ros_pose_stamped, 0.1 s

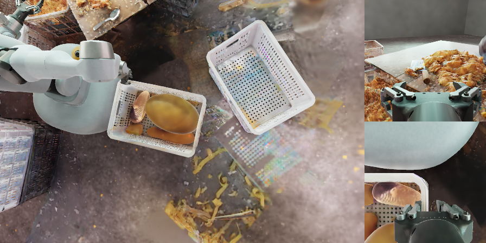R 107 -374 266, -4 10 -99, 100 3 -4, 32. L 416 201 438, 95 -15 -28, -15 -99 0, 102. Camera -41 -905 1438, -1 14 -99, 26 -96 -14
right_pose: {position: {x: 0.1073, y: -0.3740, z: 0.2656}, orientation: {x: -0.696, y: -0.716, z: -0.019, w: 0.049}}
right_gripper: {position: 0.0323}
left_pose: {position: {x: 0.4165, y: 0.2012, z: 0.4385}, orientation: {x: 0.797, y: -0.059, z: 0.599, w: 0.048}}
left_gripper: {position: 0.1018}

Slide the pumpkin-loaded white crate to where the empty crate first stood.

right_pose: {position: {x: 0.0475, y: -0.3835, z: 0.2737}, orientation: {x: -0.694, y: -0.715, z: 0.027, w: 0.077}}
right_gripper: {position: 0.0303}
